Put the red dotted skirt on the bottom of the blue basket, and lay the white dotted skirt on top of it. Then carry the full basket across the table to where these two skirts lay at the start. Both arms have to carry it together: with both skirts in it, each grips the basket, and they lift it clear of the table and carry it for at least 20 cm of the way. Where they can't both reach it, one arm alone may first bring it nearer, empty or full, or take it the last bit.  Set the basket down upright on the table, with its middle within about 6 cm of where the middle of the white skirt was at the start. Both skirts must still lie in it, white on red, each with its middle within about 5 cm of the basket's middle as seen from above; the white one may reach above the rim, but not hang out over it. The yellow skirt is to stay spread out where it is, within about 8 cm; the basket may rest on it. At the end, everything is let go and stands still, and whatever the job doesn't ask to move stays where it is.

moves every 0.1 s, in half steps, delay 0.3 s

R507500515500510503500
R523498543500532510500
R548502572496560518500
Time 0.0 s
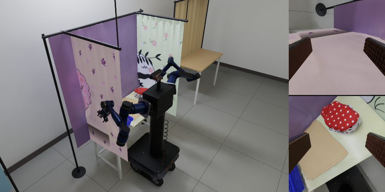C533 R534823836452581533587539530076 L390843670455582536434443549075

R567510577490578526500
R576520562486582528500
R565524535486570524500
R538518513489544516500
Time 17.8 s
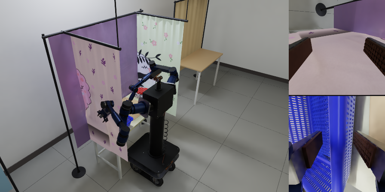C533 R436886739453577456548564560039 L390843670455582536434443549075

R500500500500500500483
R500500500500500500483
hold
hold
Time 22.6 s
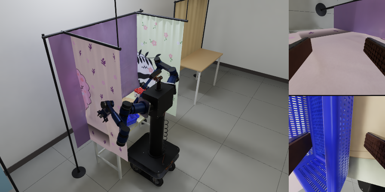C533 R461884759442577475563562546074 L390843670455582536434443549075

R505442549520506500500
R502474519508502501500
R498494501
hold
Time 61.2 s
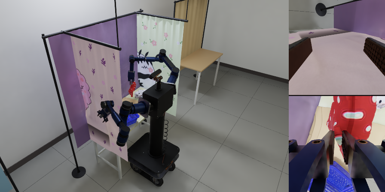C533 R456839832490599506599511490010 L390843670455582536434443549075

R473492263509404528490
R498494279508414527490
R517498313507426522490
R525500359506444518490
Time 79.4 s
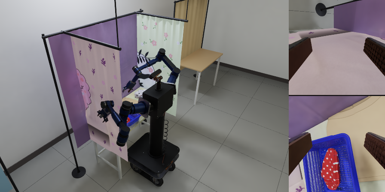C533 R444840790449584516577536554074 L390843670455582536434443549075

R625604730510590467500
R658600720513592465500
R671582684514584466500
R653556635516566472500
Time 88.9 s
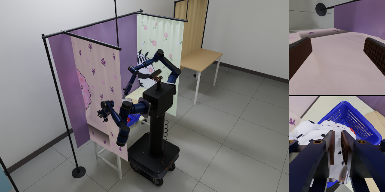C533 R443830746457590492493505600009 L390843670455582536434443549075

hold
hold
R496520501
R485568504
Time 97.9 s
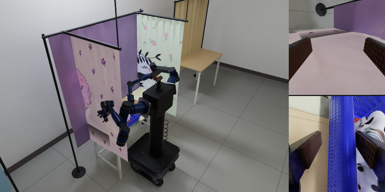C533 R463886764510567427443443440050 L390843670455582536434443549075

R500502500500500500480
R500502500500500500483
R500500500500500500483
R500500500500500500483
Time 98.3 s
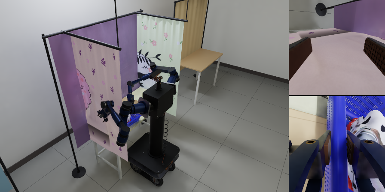C533 R463885764510567427444443440017 L390843670455582536434443549075

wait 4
L496500498
L485496491500496500500
L468492482502492499500
L451488472502488499500
L437484461502482499500
L425480452502480499500
L415478442502476499500
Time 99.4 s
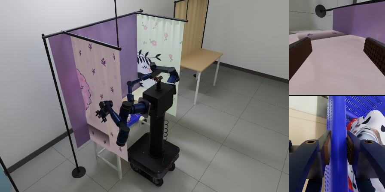C533 R463885764510567427443443440017 L385841667454582535432442546075

L407474433503472498500
L400472423505470496500
L394472412505468496500
L394472402505466496500
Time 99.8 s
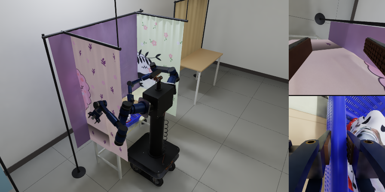C533 R463885764510567427443443440017 L368837656450582528425443534075

L395470394505464496500
L398470384505460496500
L403472378506458495500
L408472371508458494500
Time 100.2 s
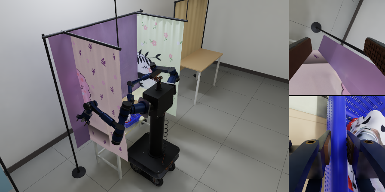C533 R463885764510567427443443440017 L346831637446582518418444512075

L414474367508458494500
L423476365508456494500
L435478363508456494500
L446480362509456495500
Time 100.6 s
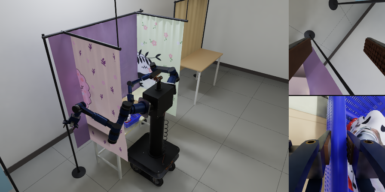C533 R463885764510567427443443440017 L325825610446584505417447483075

L457484363511454494500
L468486368511456494500
L479488375511456494500
L488492377511456494500
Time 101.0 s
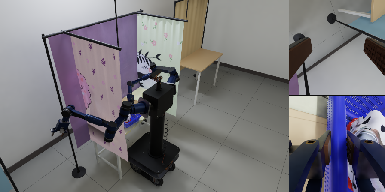C533 R463885764510567427443443440017 L312820580450586493425453453075

L497494386511458494500
L508496393511460494500
L515498405511462494500
L521500413511462494500
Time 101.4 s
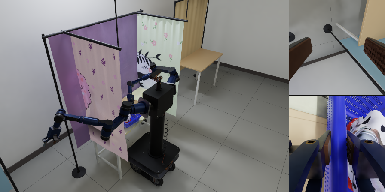C533 R463885764510567427443443440017 L309818553458589485443461427075

L524502423512464496500
L527502431509466495500
L527504444509470495500
L529504450508472497500
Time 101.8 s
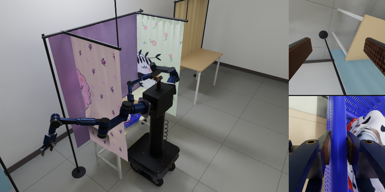C533 R463885764510567427443443440017 L313818532466592481465469411075

L528504458509474498500
L527504466508478497500
L523504474506482498500
L518504481504486499500
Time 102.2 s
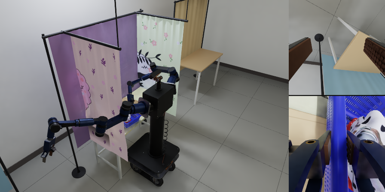C533 R463885764510567427443443440017 L318818521473594480483475405075

L513502485504490499500
L507500492
hold
hold
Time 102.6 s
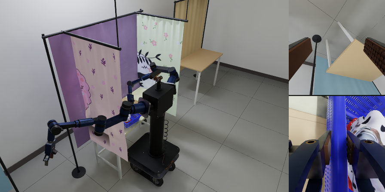C533 R463885764510567427443443440017 L324819514477596482498480402075

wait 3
L516504485500494500500
L560512441504478499500
L623522384512454499500
L687536350517434499500
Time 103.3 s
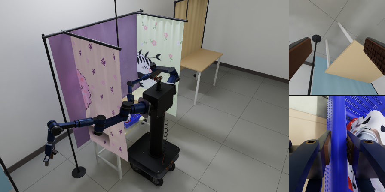C533 R463885764510567427444443440017 L324819514477596482499481402075

L750550342520418500500
L806566353524406499500
L691544420514444499500
L709550449517438499500
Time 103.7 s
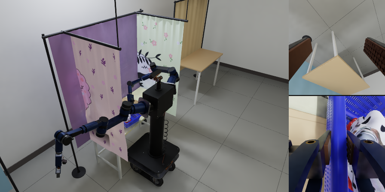C533 R463885764510567427444443440017 L354825489484597484536490407075

L810578462527408499500
L725556477520438500500
L712556515520440500500
L782578557529412498500
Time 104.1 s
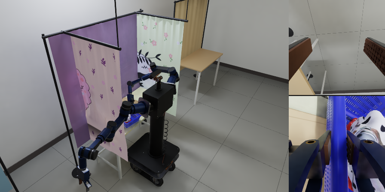C533 R463885764510567427444443440017 L407837471492599493580502440075

L700556545517440499500
L664550565514448502500
L707564607524430502500
L704564623527428499500
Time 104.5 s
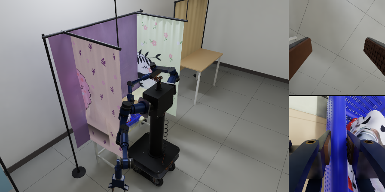C533 R463885764510567427444443440017 L458851475494600507599507490075

L634544601520450500500
L576526562511470501500
L530510525504488502500
L505502506
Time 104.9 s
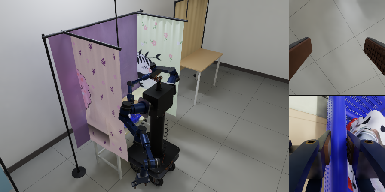C533 R463885764510567427444443440017 L495862496487597518593505536075

hold
hold
hold
hold
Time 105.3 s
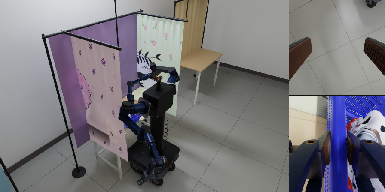C533 R463885764510567427444443440017 L501864501485597520590505544075

R498494494502504499490
R495480484502512499490
R491464472503520498490
R495450464503524498490
R500442457502524499490
R505448464499520498490
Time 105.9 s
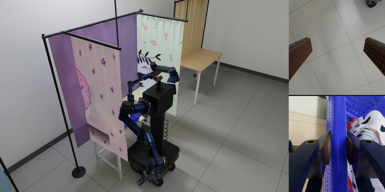C533 R462884762506568427438445444017 L501864501485597520590505544075

R504464476498512501490
R501484492
R502496499
hold
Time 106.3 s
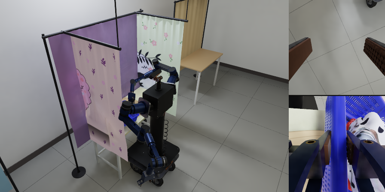C533 R462873754495569427428447455017 L501864501485597520590505544075

hold
hold
R512506470501496502490
R546518396505490504490
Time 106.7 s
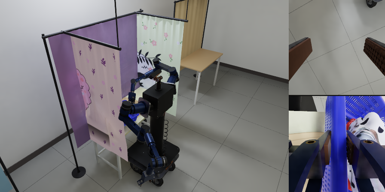C533 R462872753494569428428446456017 L501864501485597520590505544075

R590516319506482508490
R628498280501476514490
R634476297492476516490
R601472366491482512490
R545486447495492504490
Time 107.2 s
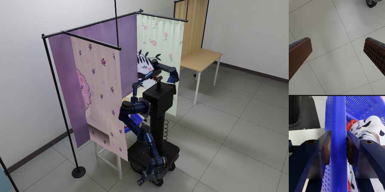C533 R474875727495571430434445449017 L501864501485597520590505544075

R510498490
hold
hold
hold
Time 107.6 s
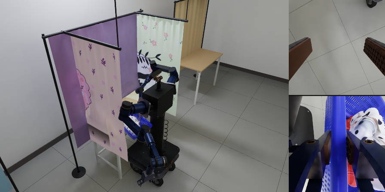C533 R491871704499567426444439445017 L501864501485597520590505544075

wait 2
R509520483500502497490
R532560440503508490490
R554582403500510487490
R553556408497504490490
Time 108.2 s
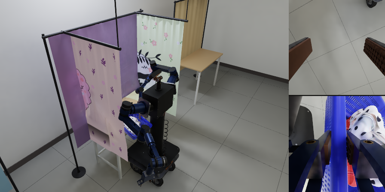C533 R491872703498568426443439445017 L501864501485597520590505544075

R527522454
R506504488
hold
hold
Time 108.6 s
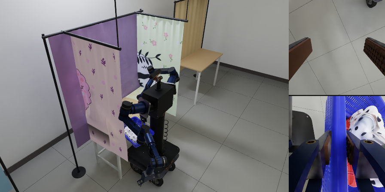C533 R499884688499568427437443448017 L501864501485597520590505544075

hold
L511502504502496499500
L520504510502494499500
L524506512502492499500
L525508513504492499500
L525508513504492499500
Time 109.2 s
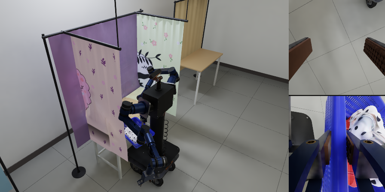C533 R499884687500568426437443448017 L501864501485597520589505545075

L524506512503492498500
L525506513502492499500
L516504508503494500500
L517504509503494500500
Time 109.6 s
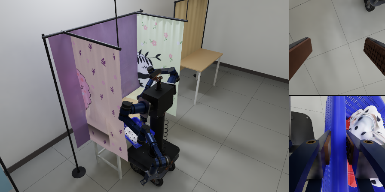C533 R499884687500568426437443448017 L507866504484596522586502551075

L519506511502492499500
L522508516504492499500
L523506517504492499500
L524506514502492499500
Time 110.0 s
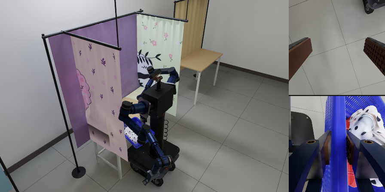C533 R499884687500568426437443448017 L511867507483596523583501555075

L524508514503492500500
L524506514504492499500
L515504509
L513504510502494499500
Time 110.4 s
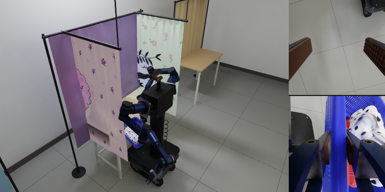C533 R499884687500568426437443448017 L517869510482595524580499560075

L518504517503492500500
L523506520504492499500
L522506518504492499500
L521506517503492500500
